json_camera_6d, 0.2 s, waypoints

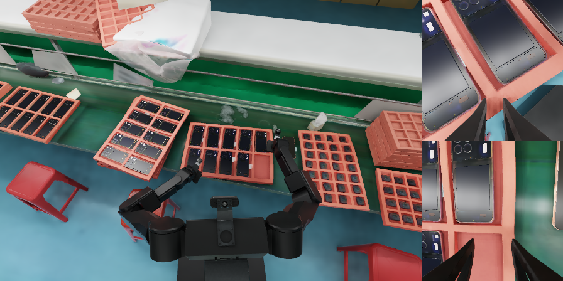R 365 54 1411, -8 21 97, 98 20 4, 44. L -76 195 1389, 37 5 93, 79 51 -34, 19. Camera 1312, -2 -54 -84
{"right": {"position": [0.365, 0.054, 1.411], "rotation": [0.188, -0.956, 0.224, 0.978, 0.202, 0.041], "gripper": 0.044}, "left": {"position": [-0.076, 0.195, 1.389], "rotation": [0.495, -0.856, -0.147, 0.787, 0.514, -0.342], "gripper": 0.019}}

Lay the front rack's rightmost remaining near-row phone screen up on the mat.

{"right": {"position": [0.328, 0.058, 1.414], "rotation": [0.166, -0.954, 0.250, 0.978, 0.192, 0.083], "gripper": 0.046}, "left": {"position": [-0.075, 0.200, 1.392], "rotation": [0.497, -0.856, -0.143, 0.786, 0.513, -0.345], "gripper": 0.020}}
